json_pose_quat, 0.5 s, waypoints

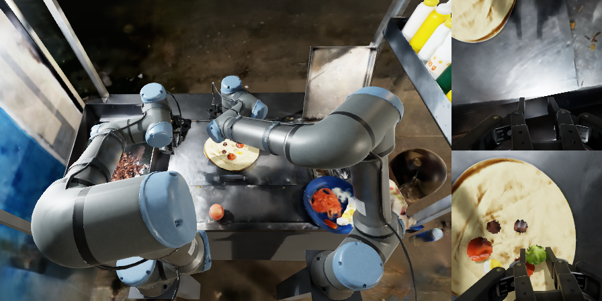R 565 40 278, 0 0 -100, 100 -4 0, 27. L 440 281 356, 0 0 -100, -98 20 0, 31. Camera -114 38 1181, 55 3 -83, 2 -100 -2
{"right": {"position": [0.565, 0.040, 0.278], "rotation": [0.000, 0.720, 0.694, 0.000], "gripper": 0.027}, "left": {"position": [0.440, 0.281, 0.356], "rotation": [0.001, -0.631, 0.776, -0.002], "gripper": 0.031}}

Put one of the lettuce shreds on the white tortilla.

{"right": {"position": [0.565, 0.040, 0.274], "rotation": [0.001, 0.720, 0.694, -0.005], "gripper": 0.022}, "left": {"rotation": [0.001, -0.630, 0.777, -0.003]}}
